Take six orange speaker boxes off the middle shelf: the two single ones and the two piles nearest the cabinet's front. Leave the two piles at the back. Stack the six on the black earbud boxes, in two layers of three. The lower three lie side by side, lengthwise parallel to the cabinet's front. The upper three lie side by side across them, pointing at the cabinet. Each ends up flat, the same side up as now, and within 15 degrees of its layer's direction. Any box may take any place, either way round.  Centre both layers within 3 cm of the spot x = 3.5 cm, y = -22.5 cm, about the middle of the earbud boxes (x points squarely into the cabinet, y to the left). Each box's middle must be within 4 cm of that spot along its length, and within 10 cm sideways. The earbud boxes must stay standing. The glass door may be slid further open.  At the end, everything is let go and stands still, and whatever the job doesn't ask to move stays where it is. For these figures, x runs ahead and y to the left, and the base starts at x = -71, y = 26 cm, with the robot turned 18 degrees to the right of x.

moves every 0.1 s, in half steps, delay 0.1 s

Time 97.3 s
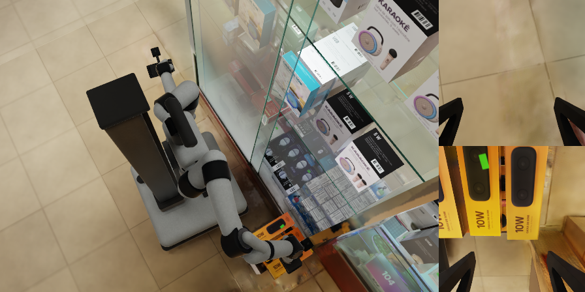C571 R564907271500600499551499414070e509793276 L416942520481582554594500533089e455886420

hold
hold
hold
hold
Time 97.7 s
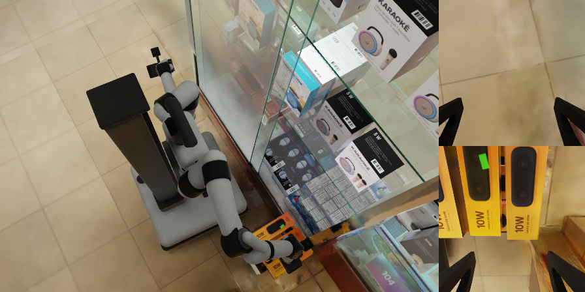C571 R564907271500600499551499414070e509793276 L416942520481582554594500533089e455886420

done
